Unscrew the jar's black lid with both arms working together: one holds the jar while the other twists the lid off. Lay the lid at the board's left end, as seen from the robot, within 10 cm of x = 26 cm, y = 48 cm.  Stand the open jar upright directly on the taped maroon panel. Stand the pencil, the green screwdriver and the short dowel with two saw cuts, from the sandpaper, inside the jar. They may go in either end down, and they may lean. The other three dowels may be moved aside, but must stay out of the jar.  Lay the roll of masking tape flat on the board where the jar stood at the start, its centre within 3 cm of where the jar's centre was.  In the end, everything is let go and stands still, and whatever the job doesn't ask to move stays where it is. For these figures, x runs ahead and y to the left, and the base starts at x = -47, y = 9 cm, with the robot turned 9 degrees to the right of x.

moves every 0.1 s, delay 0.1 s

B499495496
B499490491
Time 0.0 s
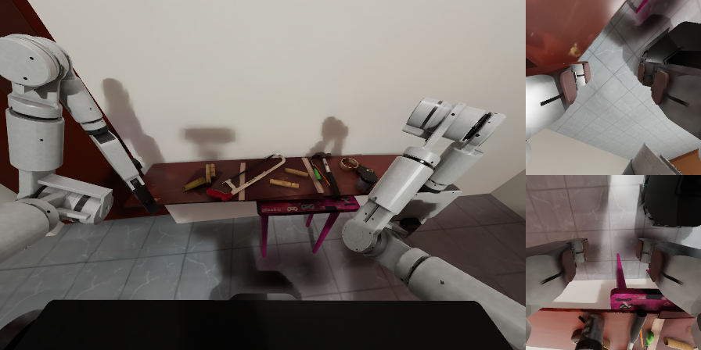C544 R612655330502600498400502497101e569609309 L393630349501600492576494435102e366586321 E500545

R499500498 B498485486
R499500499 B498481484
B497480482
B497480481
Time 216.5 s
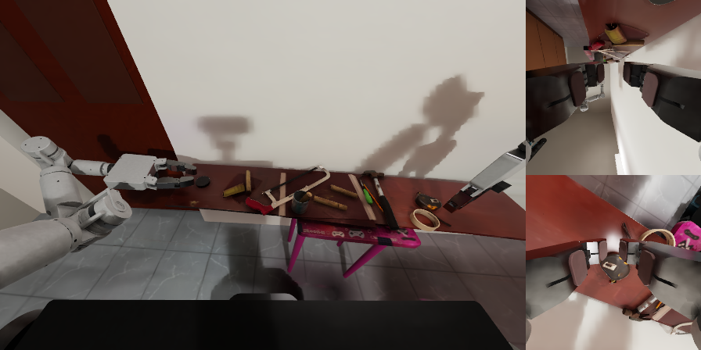C544 R694644346500600500406500467034e667507273 L432626374598520507493496600048e377612304 E500545

hold
L500500500500500500506
hold
hold
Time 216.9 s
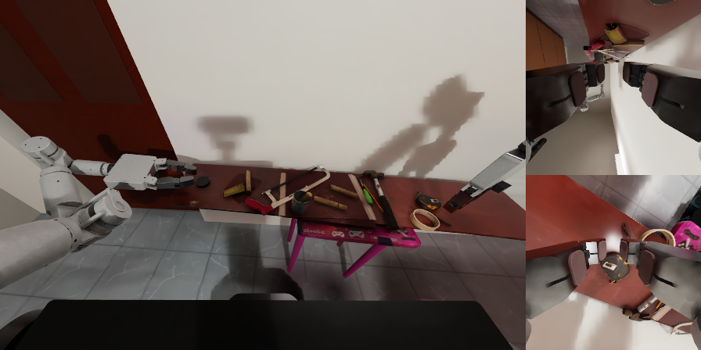C544 R694644346500600500406500467036e667507273 L432626374598520507493496600043e377612304 E500545

L500500500500500500506
hold
hold
L500500500500500500505
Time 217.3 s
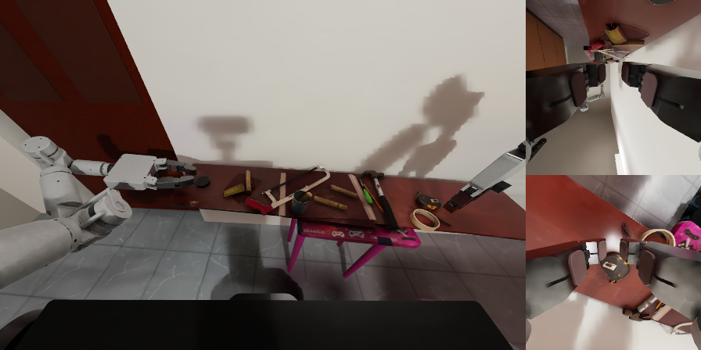C544 R694644346500600500406500467035e667507273 L432626374598520507493496600044e377612304 E500545

hold
hold
hold
hold
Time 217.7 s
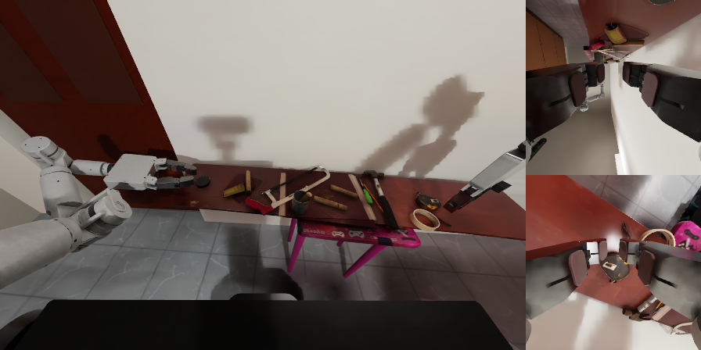C544 R694644346500600500406500467035e667507273 L432626374598520507493496600047e377612304 E500545

hold
hold
hold
hold
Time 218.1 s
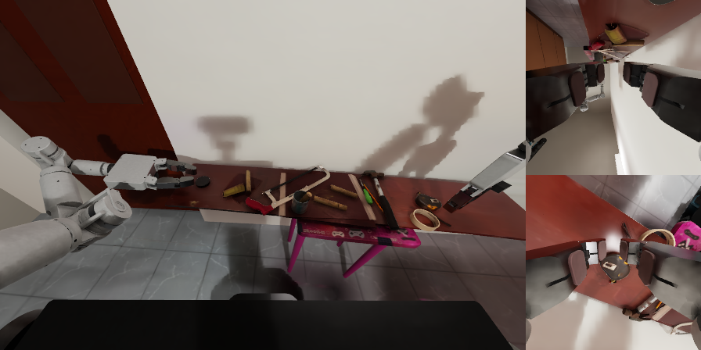C544 R694644346500600500406500467036e667507273 L432626374598520507493496600045e377612304 E500545

hold
hold
hold
hold
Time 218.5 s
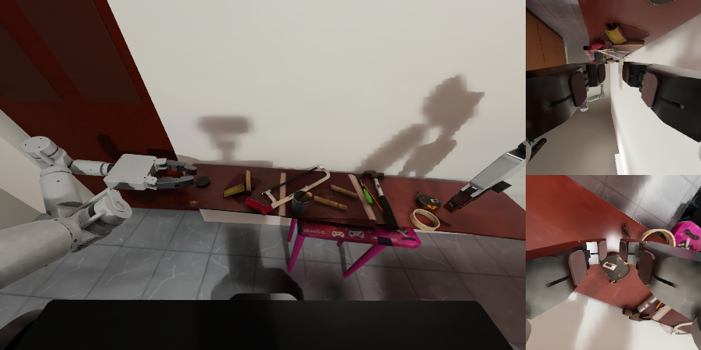C544 R694644346500600500406500467035e667507273 L432626374598520507493496600043e377612304 E500545

L500500500500500500505
hold
hold
L500500500500500500506
